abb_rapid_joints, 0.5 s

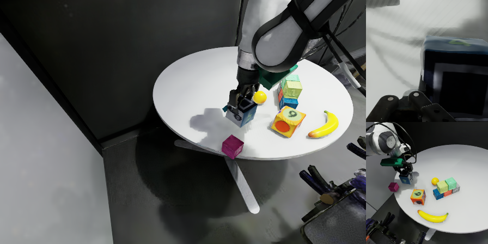R joints 12 34 3 -120 -4 153 4, 561 151 115, 0 0 -100, -24 97 0, 70. Camera 217 516 524, 66 -24 -71, -42 -90 -8
MoveAbsJ [12.4,33.7,2.6,-119.7,-3.8,153.5,4.2], vmax, fine, tool0;
g_MoveTo 69.8;

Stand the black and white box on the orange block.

MoveAbsJ [4.7,16.8,2.9,-136.3,-2.3,153.3,-5.9], vmax, fine, tool0;
g_MoveTo 29.6;
